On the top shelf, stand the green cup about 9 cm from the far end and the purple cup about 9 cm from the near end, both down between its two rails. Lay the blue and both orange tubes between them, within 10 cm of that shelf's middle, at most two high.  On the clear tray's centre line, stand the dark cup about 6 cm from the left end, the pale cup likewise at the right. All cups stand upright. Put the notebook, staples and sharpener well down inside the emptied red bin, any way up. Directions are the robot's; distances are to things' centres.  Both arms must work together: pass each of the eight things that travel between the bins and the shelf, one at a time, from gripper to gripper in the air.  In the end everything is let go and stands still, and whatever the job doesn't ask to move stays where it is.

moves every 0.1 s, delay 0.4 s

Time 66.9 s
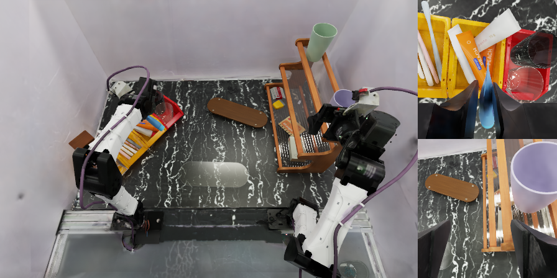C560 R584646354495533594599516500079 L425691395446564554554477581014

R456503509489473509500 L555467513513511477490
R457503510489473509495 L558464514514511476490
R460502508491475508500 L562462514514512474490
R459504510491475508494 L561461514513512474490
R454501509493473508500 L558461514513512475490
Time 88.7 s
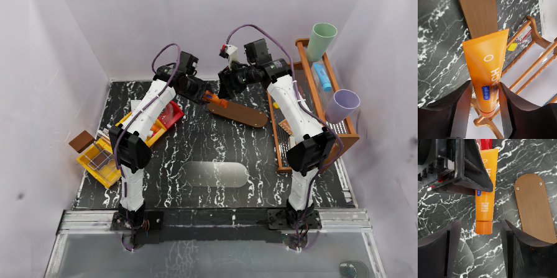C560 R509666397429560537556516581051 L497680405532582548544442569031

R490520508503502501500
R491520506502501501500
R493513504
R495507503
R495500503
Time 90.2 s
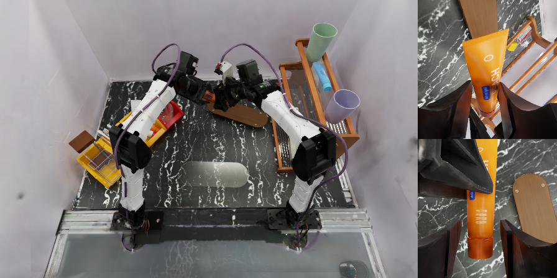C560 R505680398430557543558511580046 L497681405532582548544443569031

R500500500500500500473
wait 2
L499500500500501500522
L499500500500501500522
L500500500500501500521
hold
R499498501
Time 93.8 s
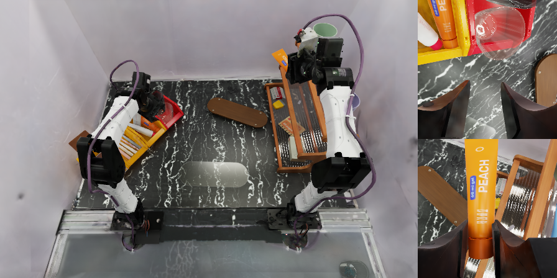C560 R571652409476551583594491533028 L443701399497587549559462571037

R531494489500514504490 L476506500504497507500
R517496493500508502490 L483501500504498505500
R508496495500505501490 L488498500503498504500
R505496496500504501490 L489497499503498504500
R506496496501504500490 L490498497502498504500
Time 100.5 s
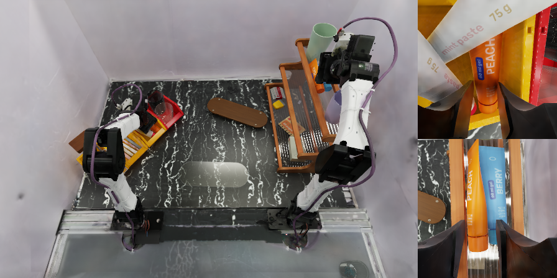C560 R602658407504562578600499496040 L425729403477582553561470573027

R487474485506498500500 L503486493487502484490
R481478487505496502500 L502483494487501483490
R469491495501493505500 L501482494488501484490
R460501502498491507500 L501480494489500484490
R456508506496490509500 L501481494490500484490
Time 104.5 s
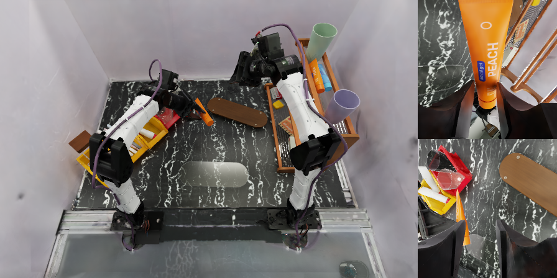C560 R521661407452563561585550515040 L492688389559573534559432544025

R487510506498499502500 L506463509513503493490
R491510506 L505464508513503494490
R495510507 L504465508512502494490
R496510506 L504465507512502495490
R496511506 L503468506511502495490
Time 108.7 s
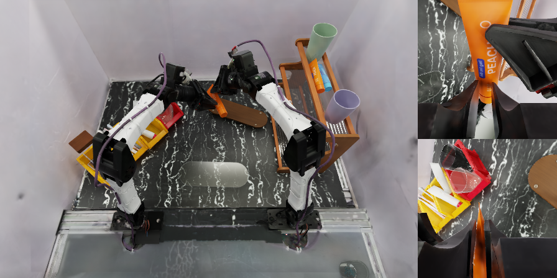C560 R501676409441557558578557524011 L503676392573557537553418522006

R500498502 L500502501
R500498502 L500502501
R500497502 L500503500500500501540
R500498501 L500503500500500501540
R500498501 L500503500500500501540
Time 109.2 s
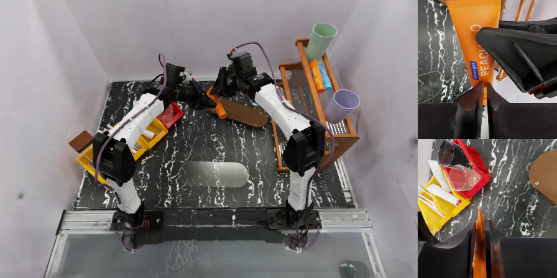C560 R500677408441558557579557523011 L503676392573557538552418522000

R500498502 L499504499499500502509
L499504499499500501505
R501502501 L500503498
R500505500 L500502498
R500506500
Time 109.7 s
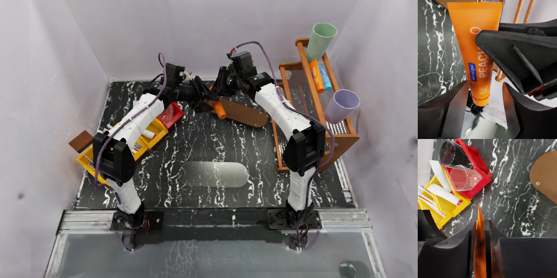C560 R500676408441557557578558523011 L503675393574556538552417522041

R500505500 L488494491500502502500
R501505500 L476487484500503503500
R501503500 L464485485505503507500
L454480490512503509500
R518499502505500491490 L456483497518504511500
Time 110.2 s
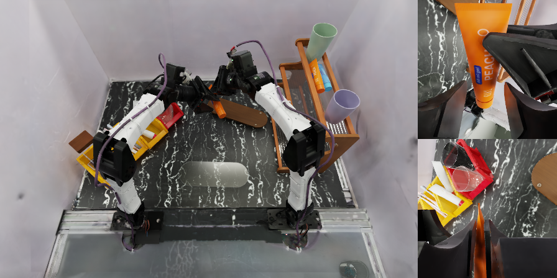C560 R500675409440557557578558524011 L503676393573557538552418522045

R535497504509500481490 L462492504521505514500
R553488508514500474490 L468504509520505516500
R566476512518501470490 L471512512519505517500
R565470512518501472490 L470513515519504518500
R559469509517501474490 L468511518520505519500
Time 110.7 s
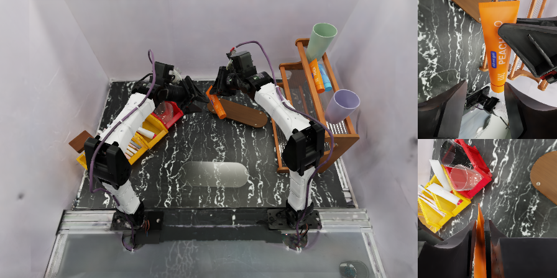C560 R501677408441558556579556525011 L492675391568561541560422516045

R557467504516501474490 L470506521521505519500
R558465503516501472490 L471504522521505518500
R559463502515501473490 L472507523520506518500
R559460502515502474490 L471510524520506519500
R561460501514502473490 L471510526519507520495
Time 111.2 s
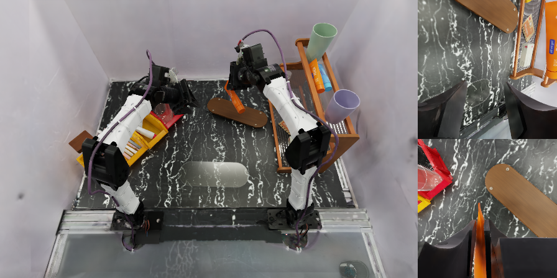C560 R519674414459564564591527531011 L482683394557567547576435501045

R563461501514502472490 L471511527519507520495
R562461500513502472490 L473510527517507520495
R560462500511503473490 L473512526516506519500
R561461499511504473490 L473513526515507521500
R562461500510505473490 L471514527515507522500
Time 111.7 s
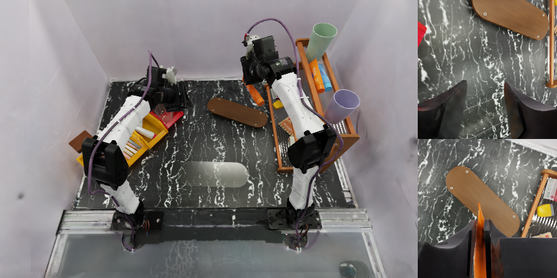C560 R535667417476565572594497534011 L474689400547570554587454484043

R561468500508506474490 L471513528515508522500
R560469499507507475490 L471513527515508522500
R560470501506508476490 L471513527514508522500
R561472501505509476490 L471513528514508523500
R560474502504511478490 L475511524511506519500
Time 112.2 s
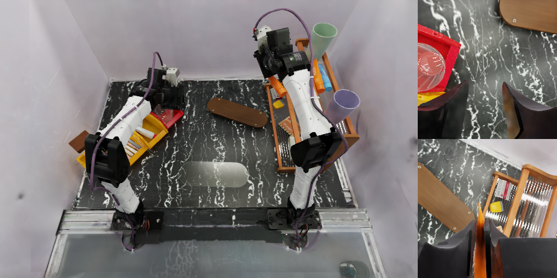C560 R554658420494561579590469531011 L466695406536572560593479470041

R558482503503512480490 L479510520509504514500
R560489505501514482490 L485503515507502508500
R564492505500516484490 L490497512506500504500
R566491506502519487490 L493494510505500502500
R566492504503520490490 L494494509504499501500
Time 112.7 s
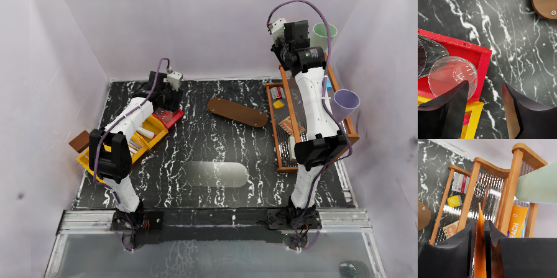C560 R573648421514554583582447521011 L458703412524573564591505460041

R554494501502517492490 L495494508504499501500
R543492502503514494490 L495494508504499500500
R528490501503509495490 L495495508504499500500
R517493499502506496490 L496496506
R511495496500504496490 L498497503
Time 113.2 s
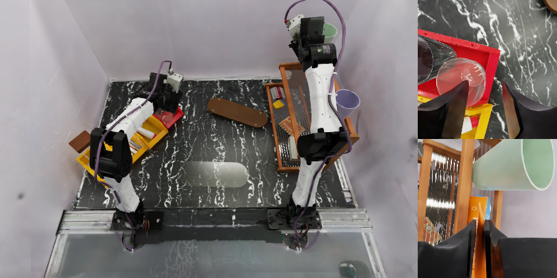C560 R592647424533551579578438508011 L456705413522573565590510458041

R509495496500504496490
R509495496500504496490
R509495496501504496490
R508496497500503497490 L501500499
R506498498500502498490 L501500499
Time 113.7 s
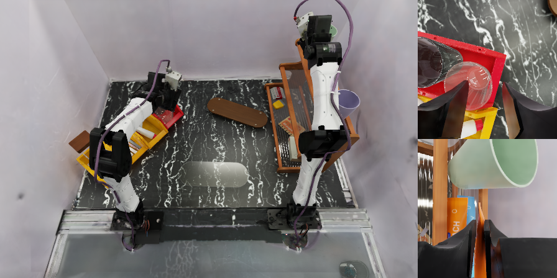C560 R600646426540549577577436501011 L455703416521570568591512459041

R504498498
R502498499
hold
hold
hold
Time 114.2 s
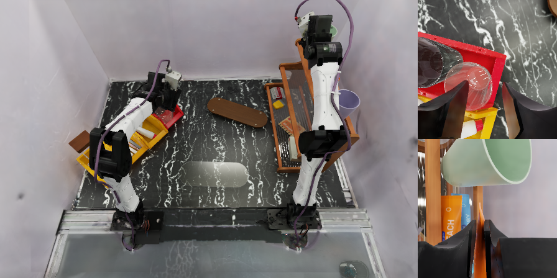C560 R602646425544548576575434499011 L455703416521570568591512459041

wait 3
R500508504499500500490 L501509501501500499500
R500516508498501500490 L501519502502500499500
R500524510496501500490 L500529502
R501526511495501500490 L500531503
R501524511495500500490 L501527504502500499500
R500525512495500500490 L501526504501500499500
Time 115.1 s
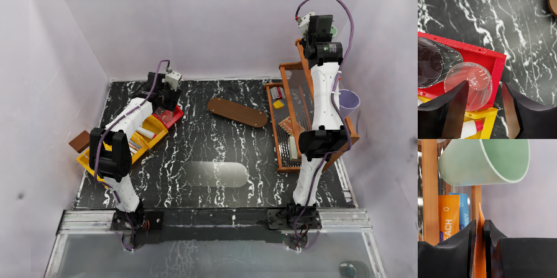C560 R603646425544548576574433499011 L455704415521570568591512459041

R500523511495500500490 L501516504
R500519509496501500490 L501508504
R500515506497501500490 L501501505
R500511504 L501499505
R500507503 L500500504
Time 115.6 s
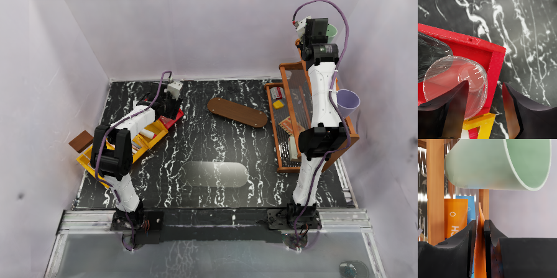C560 R603652427545551574574433501011 L454716413521572567591512459041

R500507503 L500501503
R500507503 L500501502
R500507502 L500502501
R499505502 L500503500
R499502501 L500502500
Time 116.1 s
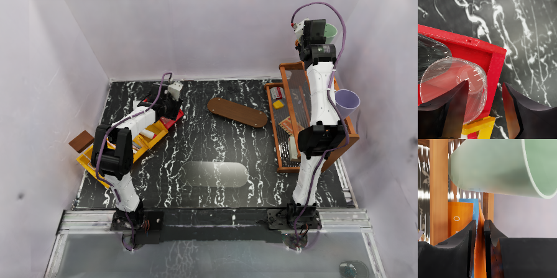C560 R603654428545552573574433502011 L454717414521571568591512459041

hold
hold
hold
hold
hold
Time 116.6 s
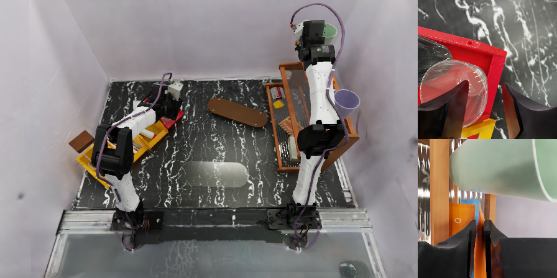C560 R603656429545553572574433503011 L454718415521570568591512459041

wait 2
R500500500500499501539 L500499500500500501460
R500500500500499501539 L500500500500500501460
R499500500499499501535 L500500500500500500473
R490510499496496503500
R487511500495495503500
R488511500496495503500
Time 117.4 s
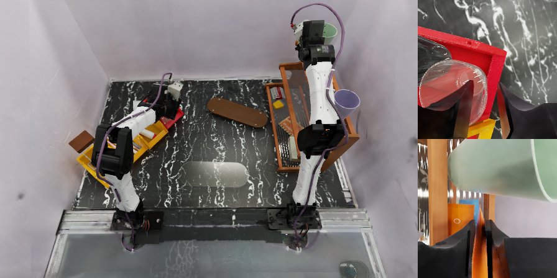C560 R605655429548551571573432499029 L454718415521570568591512459016

R488511500496496503500
R489499494498495502500 L499487495498500501496
R488486488501495502500 L498475490495500502496
R482479480500491502500 L497455490495500502496
R477474473499488501500 L497437493497500501496
R473484471494486499494 L508430489500501501496
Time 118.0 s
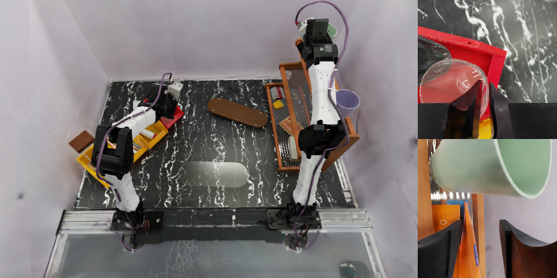C560 R607653429550549571572431497048 L454718415521570568591512459005

R476492470490486496494 L517430482502503501496
R482495475491487494491 L534450467501507502496
R486497478491487493495 L548469457500510503496
R488499479491487492493 L549485455499510503496
R489497479492487491495 L541494458498508503496
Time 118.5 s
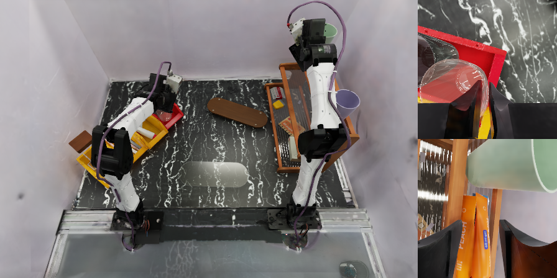C560 R596653425535556575576436512046 L454706414520575563590511458005

R490500478491487490492 L534500459498506503496
R491503478491487490495 L531500459499505503496
R494506480491488491492 L532497460500506503496
R497509481490489491495 L533494462501506501496
R499511482491490491492 L534493462502507500496
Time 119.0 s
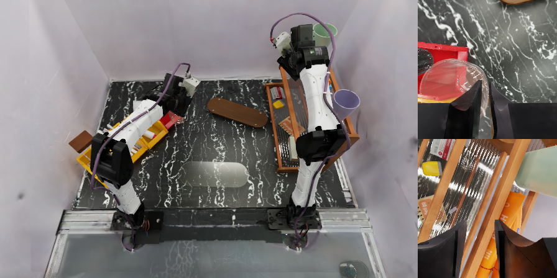C560 R584661419521570569570440540035 L473699400529576558582512444005

R501513483491490491500 L534496460502507500496
R501519483489490490492 L533496461503507500496
R502519484490489490495 L533494465504506499496
R502520485490489490492 L534493465504506497496
R503525485489489490495 L537492465505507496496
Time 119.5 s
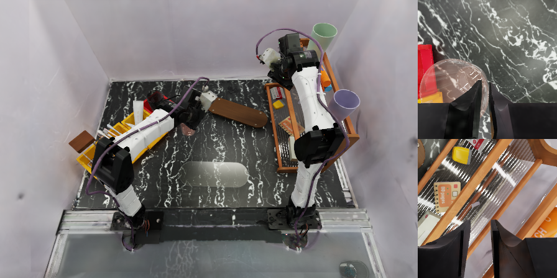C560 R576673413512582556559448562024 L486703386532580551574512434005

R504522486490490491493 L536492466506507495496
R505524488491490491500 L535491467506507495496
R507526489491490491495 L535491467506506494496
R508529490491490491500 L538491465506507493496
R509530492491490492500 L537490466507506492496
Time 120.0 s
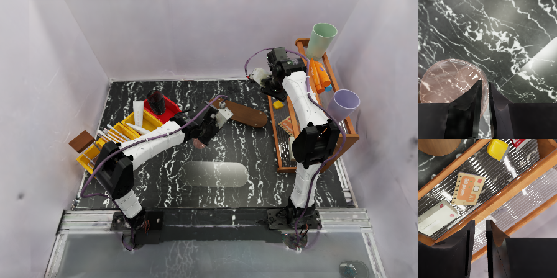C560 R570688406510592539546461580014 L500707370537582544564512424005

R510534493492490492500 L536490467507506491496
R512537494492490493493 L540490463507506489496
R514541494491491493493 L546489458507508487496
R516539495492491493500 L546492458507508486496
R519537496493492493500 L544495458506508487496
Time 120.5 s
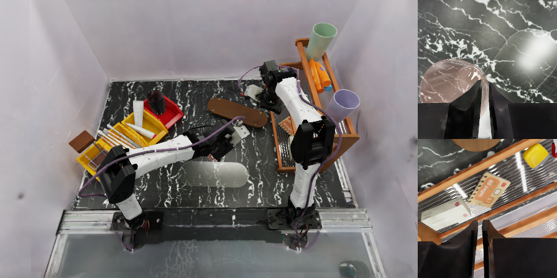C560 R568701398510597523534475591007 L513710355546580539552512416005

R524535496492492491500 L529504475505504490496
R529532498492492489500 L518512490504500492496
R534530500491494489500 L507519501503497496496
R538528499491496489500 L502521503502496498496
R542521501494503492500 L503511503502497498496
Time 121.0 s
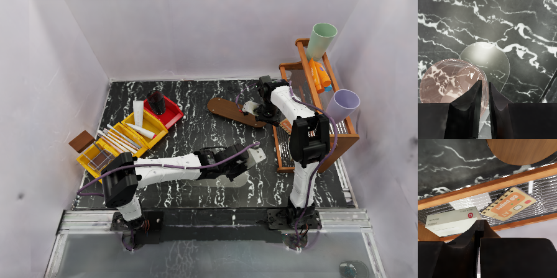C560 R569717392512599507525490596000 L528711336559574534539511409005

R500500500500500500500 L500500500500500500496
R500500500500500500500 L500500500
R498496501
R505495502
R512495503502501497500
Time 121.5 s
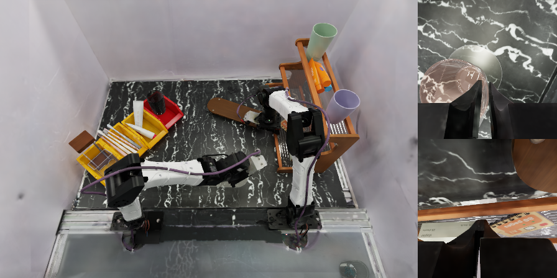C560 R574730389514599495521502598000 L530717335560572534538511408005

R513495503502501497500
R513495503502501497500
R513485500501500496500 L501500502
R513475498500500496500 L504499503
R514469501500497494500 L504501504
R513464506502494492500 L505502504
R517475511504491489500 L503502504
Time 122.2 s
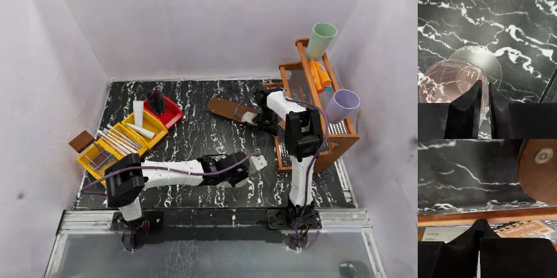C560 R570731389512599494520503598000 L530717335561572534538511408005

R523487511503489486500 L502502503
R526498509503494489500 L502502503
R528505508504500493500 L501502503
R526510506505508499500 L501502503
R524511506505513504500 L501502503
